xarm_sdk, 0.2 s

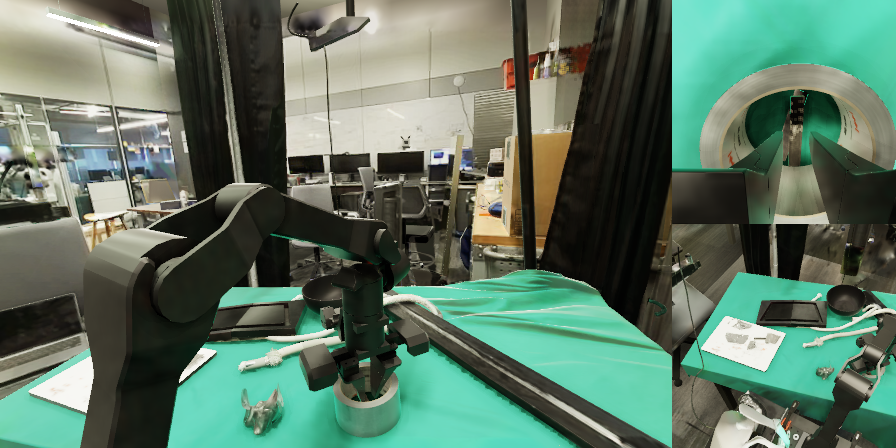R 362 -44 49, 3 0 -100, 76 -65 2, 18. Camera 5 -205 397, 85 48 -21, 48 -88 -5
arm.set_servo_cartesian([362.4, -43.9, 48.7, 178.6, -1.3, 49.7])
arm.set_gripper_position(174)

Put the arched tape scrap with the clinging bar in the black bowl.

arm.set_servo_cartesian([362.1, -42.9, 61.9, 178.5, -1.3, 49.4])
arm.set_gripper_position(191)
